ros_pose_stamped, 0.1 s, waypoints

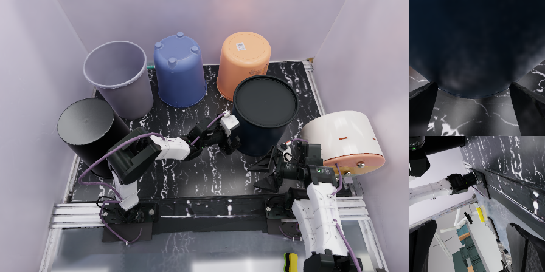R 95 -156 147, 30 85 -44, -31 -35 -88, 86. L 286 -103 88, 41 -86 -32, -90 -44 2, 87. Camera -160 20 937, 47 0 -88, -2 -100 -1
right_pose: {position: {x: 0.0952, y: -0.1558, z: 0.1474}, orientation: {x: -0.821, y: 0.217, z: -0.042, w: 0.526}}
right_gripper: {position: 0.0863}
left_pose: {position: {x: 0.2861, y: -0.1034, z: 0.0876}, orientation: {x: 0.692, y: -0.426, z: 0.489, w: 0.317}}
left_gripper: {position: 0.0869}

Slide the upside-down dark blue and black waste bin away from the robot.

right_pose: {position: {x: 0.1008, y: -0.1637, z: 0.1444}, orientation: {x: -0.827, y: 0.309, z: 0.016, w: 0.470}}
right_gripper: {position: 0.0857}
left_pose: {position: {x: 0.3307, y: -0.1475, z: 0.0934}, orientation: {x: 0.692, y: -0.394, z: 0.522, w: 0.305}}
left_gripper: {position: 0.0863}
